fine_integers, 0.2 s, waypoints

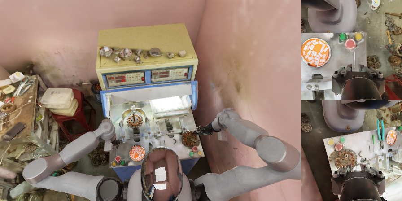R 363 -242 164, 11 42 -90, 3 90 43, 31. L 305 287 39, 1 1 -100, -11 99 1, 24. Camera -92 29 1226, 56 2 -83, 2 -100 -1
36266,-24217,16374,781,29622,6677,3096,30469,28657,3943,-1686,31312,112,2387

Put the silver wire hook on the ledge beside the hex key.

36254,-24235,16362,797,29630,6680,3125,30456,28432,2621,-1718,31334,62,2259
